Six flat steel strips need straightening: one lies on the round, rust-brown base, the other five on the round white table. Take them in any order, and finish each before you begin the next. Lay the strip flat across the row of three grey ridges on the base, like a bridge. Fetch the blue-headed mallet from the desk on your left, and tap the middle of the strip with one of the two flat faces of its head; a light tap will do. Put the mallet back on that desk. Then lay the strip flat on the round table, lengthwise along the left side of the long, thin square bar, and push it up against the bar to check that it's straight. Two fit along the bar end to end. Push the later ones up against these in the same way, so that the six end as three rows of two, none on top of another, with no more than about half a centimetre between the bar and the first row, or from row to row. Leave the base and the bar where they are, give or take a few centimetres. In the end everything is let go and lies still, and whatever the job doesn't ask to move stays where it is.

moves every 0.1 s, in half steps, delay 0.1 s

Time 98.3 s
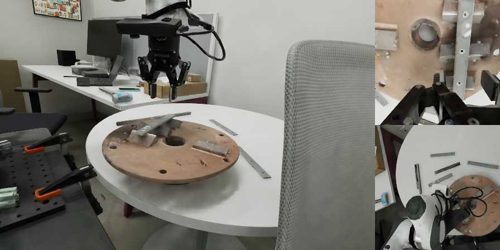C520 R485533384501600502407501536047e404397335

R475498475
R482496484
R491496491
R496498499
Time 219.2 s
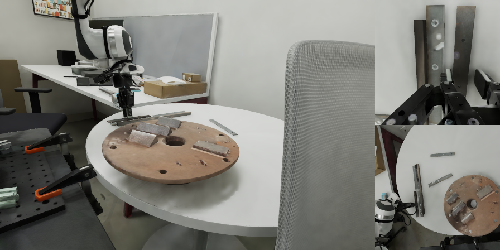C520 R442573459517596479439528574031e426428387

R515504488
R517504487
R518504483
R520502479
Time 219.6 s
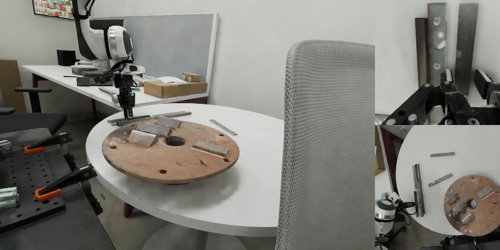C520 R443573459518596479440527575031e426428387

R516502478
R500500500500500500500
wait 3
R500482500
R500464500
R496468505
R493472508
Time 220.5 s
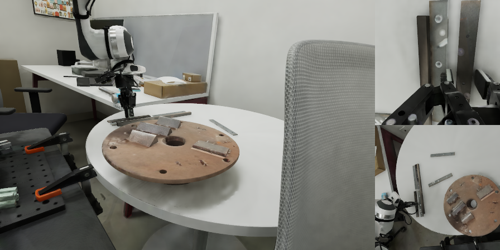C520 R444573459518596480440527575031e426428387

R489482507
R487490508
R489490507
R492490504
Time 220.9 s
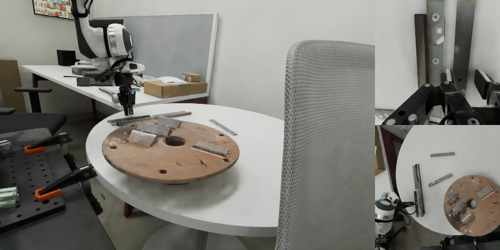C520 R443572461519596480439527575031e425427387

R495492503
R497492501
R497492501
R497492501
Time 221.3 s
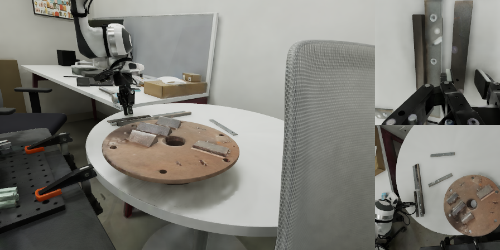C520 R443572461519596481439527575031e425427387

R498492499
R498494499
R498496499
hold
